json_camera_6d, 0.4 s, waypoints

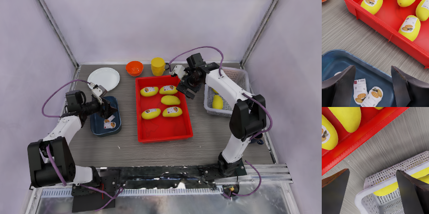R 159 -91 950, -24 13 96, 46 -86 23, 76. L -249 -7 917, 67 -33 66, 70 58 -42, 58. Camera 923, 0 -52 -85
{"right": {"position": [0.159, -0.091, 0.950], "rotation": [-0.854, -0.501, -0.142, 0.463, -0.855, 0.232], "gripper": 0.076}, "left": {"position": [-0.249, -0.007, 0.917], "rotation": [0.246, -0.745, -0.620, 0.699, 0.580, -0.419], "gripper": 0.058}}

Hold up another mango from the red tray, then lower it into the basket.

{"right": {"position": [0.064, -0.031, 0.949], "rotation": [-0.970, -0.053, -0.236, -0.065, -0.882, 0.467], "gripper": 0.077}, "left": {"position": [-0.251, -0.015, 0.914], "rotation": [0.264, -0.712, -0.650, 0.712, 0.599, -0.367], "gripper": 0.058}}
